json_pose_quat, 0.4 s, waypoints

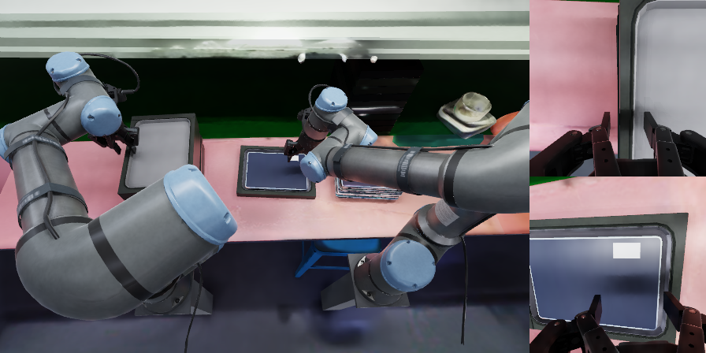R 400 -109 90, 0 17 -98, -3 -98 -17, 71. L 368 443 221, -1 0 -100, 5 -100 0, 41. Camera -135 44 943, 48 -3 -87, -3 -100 2
{"right": {"position": [0.400, -0.109, 0.090], "rotation": [0.087, -0.996, 0.016, -0.001], "gripper": 0.071}, "left": {"position": [0.368, 0.443, 0.221], "rotation": [0.001, -1.000, -0.025, 0.004], "gripper": 0.041}}

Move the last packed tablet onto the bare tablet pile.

{"right": {"position": [0.394, -0.112, 0.091], "rotation": [0.087, -0.996, 0.027, -0.002], "gripper": 0.070}, "left": {"position": [0.373, 0.396, 0.243], "rotation": [-0.008, -1.000, -0.017, 0.001], "gripper": 0.070}}
